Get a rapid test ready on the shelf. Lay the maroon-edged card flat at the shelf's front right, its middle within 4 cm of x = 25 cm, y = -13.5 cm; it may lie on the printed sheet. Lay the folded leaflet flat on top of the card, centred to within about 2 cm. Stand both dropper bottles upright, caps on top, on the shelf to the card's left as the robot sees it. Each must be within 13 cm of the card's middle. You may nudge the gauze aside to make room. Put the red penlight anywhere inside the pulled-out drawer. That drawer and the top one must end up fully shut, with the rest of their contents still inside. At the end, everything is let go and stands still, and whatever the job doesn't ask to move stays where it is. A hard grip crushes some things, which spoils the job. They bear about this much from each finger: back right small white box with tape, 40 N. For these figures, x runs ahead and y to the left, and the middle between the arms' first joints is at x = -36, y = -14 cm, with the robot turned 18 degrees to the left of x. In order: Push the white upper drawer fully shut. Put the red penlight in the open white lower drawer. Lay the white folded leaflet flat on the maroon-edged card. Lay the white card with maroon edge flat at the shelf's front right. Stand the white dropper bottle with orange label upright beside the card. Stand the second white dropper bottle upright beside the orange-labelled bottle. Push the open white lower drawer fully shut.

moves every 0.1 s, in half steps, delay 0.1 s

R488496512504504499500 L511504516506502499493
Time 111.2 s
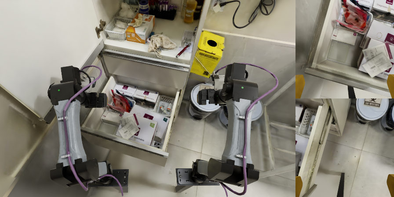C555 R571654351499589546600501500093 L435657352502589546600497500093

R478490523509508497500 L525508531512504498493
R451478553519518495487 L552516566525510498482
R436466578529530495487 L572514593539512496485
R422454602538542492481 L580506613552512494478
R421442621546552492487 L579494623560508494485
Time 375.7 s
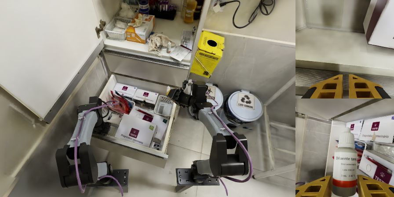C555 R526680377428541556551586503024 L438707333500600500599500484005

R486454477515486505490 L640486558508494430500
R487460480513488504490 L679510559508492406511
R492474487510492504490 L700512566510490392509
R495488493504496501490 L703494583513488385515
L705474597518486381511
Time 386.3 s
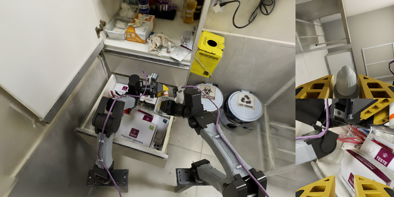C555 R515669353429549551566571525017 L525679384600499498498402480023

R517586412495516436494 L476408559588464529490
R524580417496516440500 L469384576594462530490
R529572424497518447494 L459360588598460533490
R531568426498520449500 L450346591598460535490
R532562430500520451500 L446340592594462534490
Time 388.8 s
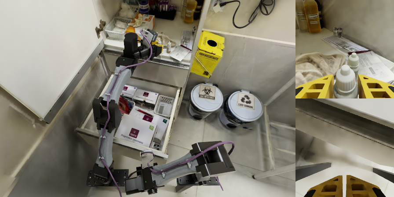C555 R495719294488583554599506514000 L516635426582508556556497417023

R526498515512500490500 L498494500
R521498510508500491500 L498494500
R515498507505500493500 L498494500
R510500502 L498494500
R506500501 L498494500
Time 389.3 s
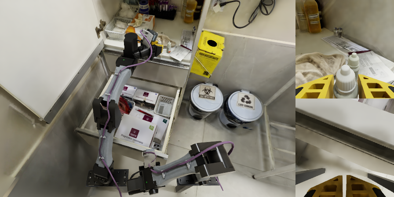C555 R500719297492580560599500513000 L516635426582508556557497418023

L498494500
L498496500
hold
hold
hold
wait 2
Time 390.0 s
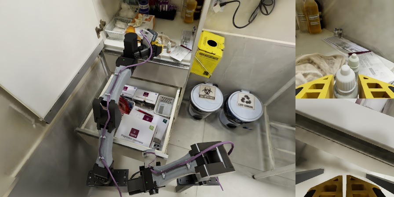C555 R500719297493579560599499513000 L516634426582507556557497418023

hold
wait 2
L512502498
L525504496
L536506494
L546508494
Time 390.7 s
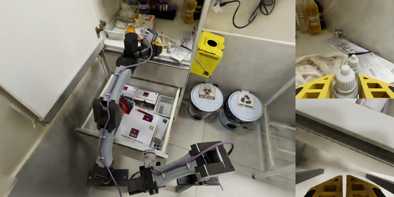C555 R500719297493579560599499513000 L517634426582507556557498418023

L543514497
L534522506
L520528512
L513536516
L512540514
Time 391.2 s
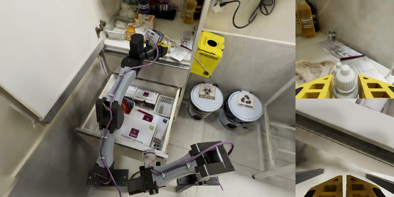C555 R500719297493579560599499513000 L523634424583506556556499417023

L512546512494498501490
L512546510492500501490
L511540510492500501490
L509532508494500501490
L509532508492500501490
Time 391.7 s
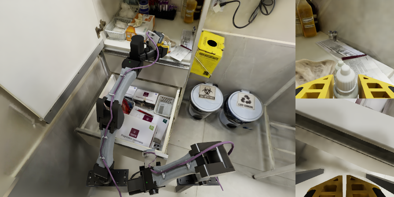C555 R500719297493579560599499513000 L523635425582505556556500417023

L509534508492500501490
L509534508492500501490
L509532506492500501490
L507526505492500501490
L504514503
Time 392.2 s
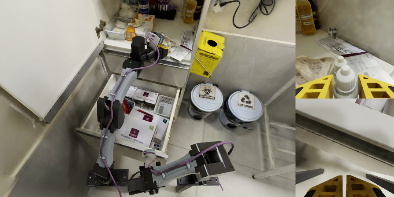C555 R500719297493580560599499513000 L524638426583506556556499417023

hold
L498496498
L498496498
L498496498
L498496498
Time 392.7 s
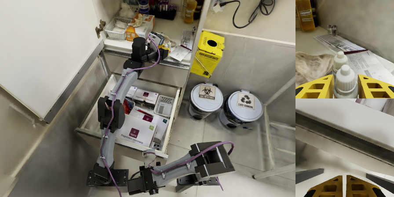C555 R500719297493580560599499513000 L525640426582507556556498417023

L498496498
L498496498
L498496498
L498496498
L498496498
L498496498
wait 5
L496498501
L493498505
L490496509
L490498511
L489498514
L486502520
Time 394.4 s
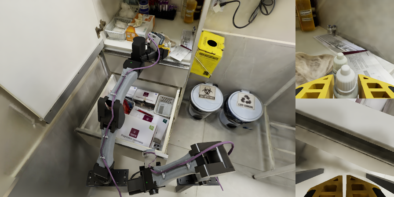C555 R500719297493580560599499513000 L524639426582507556556497418023

L486508524
L488514524
L492518521
L495518517
L498516514
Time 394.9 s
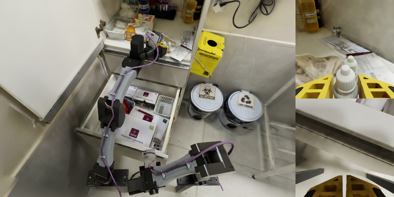C555 R500719297493580560599499513000 L522638428581507558558497418023

L498516510
L498514510
L498514510
L499514508
L499512508
L499512508
L501512508
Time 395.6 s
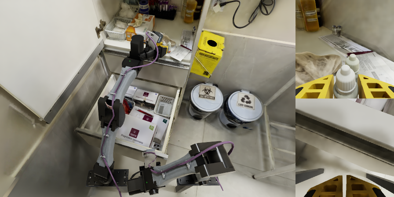C555 R500719297493580560599499513000 L522639429582508557558496418023

L501506506
L502502502
hold
hold
hold
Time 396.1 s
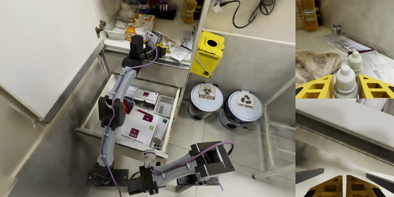C555 R500719297493580560599499513000 L522640429583507556556497417023

hold
hold
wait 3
L500502500500500500514
L500500500
L500498500500500500509
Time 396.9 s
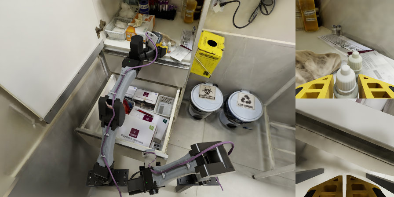C555 R500719297493580560599499513000 L522640430583507556556497417024

hold
L498496498
L498492498
L498492498
L498492498
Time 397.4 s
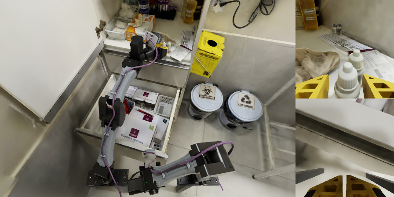C555 R500719297493580560599499513000 L522641430583507556556497417034

L498492498
L489492490
L480490485
L473488479
L465470470
L456456460
L453452456
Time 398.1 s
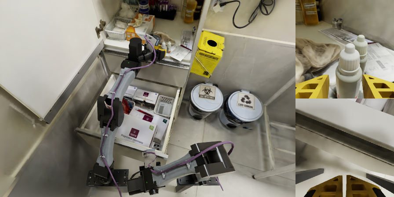C555 R500719297493580560599499513000 L520644430583509556556496417034

L437440441506500499500
L423426428509500497500
L411412414512502498500
L408398409517504497500
L444412426517506497500
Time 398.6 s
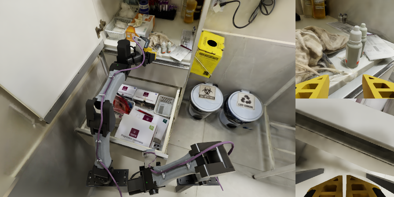C555 R500719297493580560599499513000 L507644423581512557558491419034

L479436446514506498500
L502464464510506500500
L511482471506506501500
L509480473506506501500
L509476473508504501500
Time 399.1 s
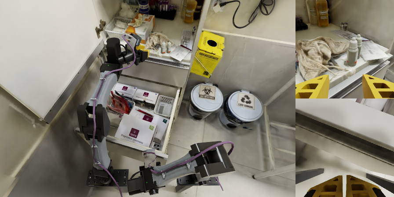C555 R500719297493580560599499513000 L497635418581508558559494419034

L508476475508504501500
L506474479508502499500
L504478487506502499500
L501490496
hold
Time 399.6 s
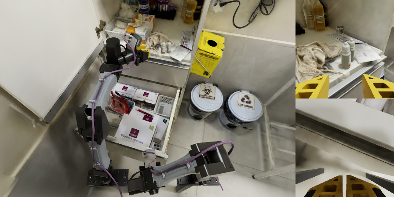C555 R500719297493580560599499513000 L498632414582506557557497418034

L499506504
L499506504
L499506504
L499506504
L499504504
L499504504
L499504504
L499504504
L499504504
L499504504
L499504504
L499504504
L499504504
L499504504
R505502517 L499504504
R510506534 L499504504
R515506553 L499504504
R514502561 L499504504
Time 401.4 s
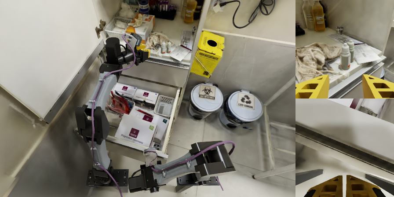C555 R501720299494580560599498513000 L498631414582506557557497418034

R513498581506498503500 L499504504
R525496614517502497500 L500504502
R535492640526506492500 L500502502
R543488653530506489500 L500502502
R543484655534506490500
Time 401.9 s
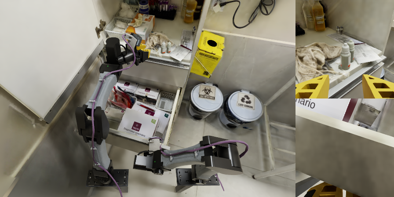C555 R505723315493582557600504507000 L498631414582506556557497418034

R540480651534504490500
R536478648534504490500
R534478648532504491500
R529480651534506492500
R529480655536508494500
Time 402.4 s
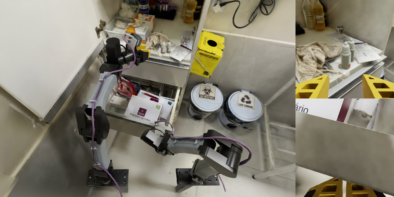C555 R512723337498577563600501501000 L499632414582507556557497418034

R528478657537510494500
R524470660541512497500
R518460667545512499500
R513448675550514502500
R512444681554516503500
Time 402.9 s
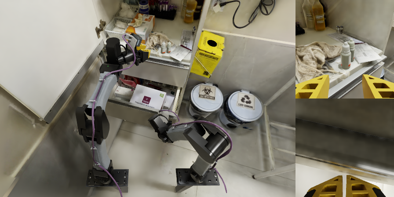C555 R522728362508571570600494495000 L499632414582506556557497418034

R512442683556516505500
R514438683558516506500
R516434683558516506500
R517432675554514505500
R518430667552512507500
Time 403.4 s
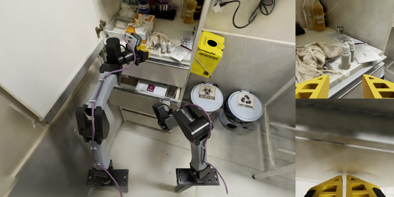C555 R526730387517558580599492485000 L499632414582506556557497418034

R516428645545508508500
R511430626539504507500
R505432602535500508500
R501440587529500507500
R501448577527498509500
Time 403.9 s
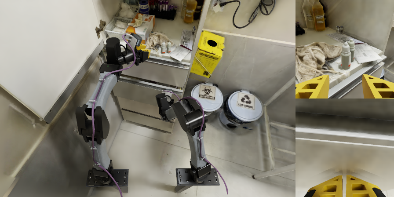C555 R531728404521550584598493480000 L499632414582506556557497418034

R502452573525498508500
R497454564523498508500
R497454556523498508500
R494454550523498508500
R494456546521498508500
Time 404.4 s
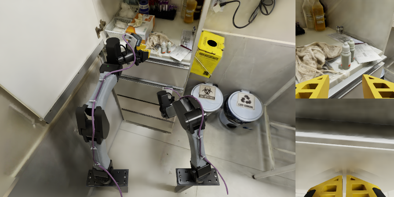C555 R532727409521548585598494479000 L499632414582506556557497418034

R495456544521498508500
R493458543521498508500
R493458541521498508500
R494458537521498508500
R494460535519498505500
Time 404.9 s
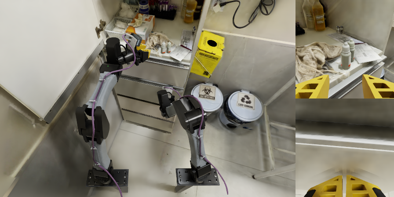C555 R532727411521548585598494480000 L499632414582506556557497418034

R495462532519498507500
R493462527519498507500
R492464521517500507500
R493466519517500507500
R493466519517500507500
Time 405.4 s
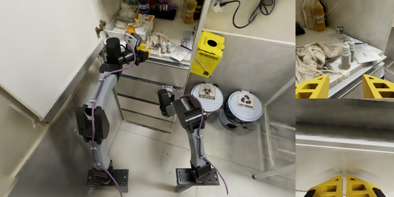C555 R532726412520547586598494480000 L499632414582506556557497418034

R492466521517500507500
R493466519517500507500
R491464507517500507514
R487464492517500507508
R484462461517500507516
R486464427515504505509
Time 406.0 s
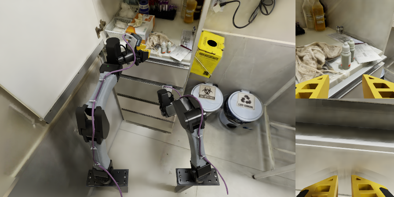C555 R531726413518547586598495482010 L499632414582506556557497418034

R485468410510504502515
R479468409508504501509
R481472430508504503508
R494482442506506503500
R503488456502508502500
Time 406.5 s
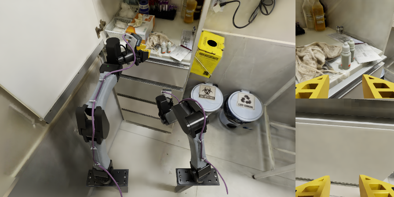C555 R528723402517542589598497483028 L499632414582506556557497418034

R504492464502508502500
R501492468500506502500
R499494467
R499494467
R499494467
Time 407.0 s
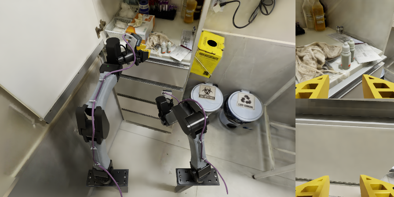C555 R528722401518541590598498481030 L499632414582506556557497418034

R500496476
R503502484
R506510491
R505512493
R503510494
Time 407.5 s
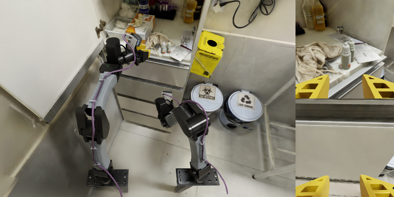C555 R528720398519540590598500479030 L499632414582506556557497418034

R501506496
R500504498
hold
hold
hold
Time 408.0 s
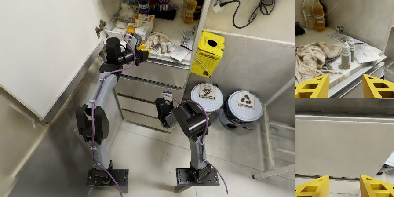C555 R528721397520541589598498479030 L499632414582506556557497418034

hold
hold
hold
hold
hold
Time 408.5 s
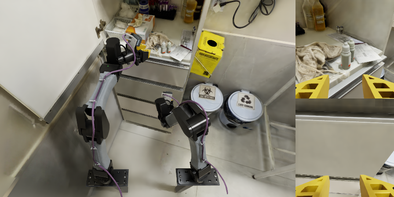C555 R528721397520541589598498479030 L499632414582506556557497418034

hold
hold
hold
hold
hold
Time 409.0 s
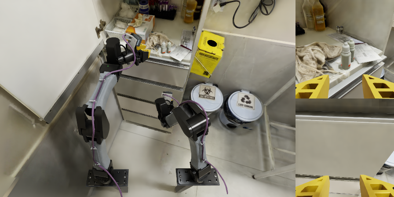C555 R528721397520541589598498479030 L499632414582506556557497418034

done
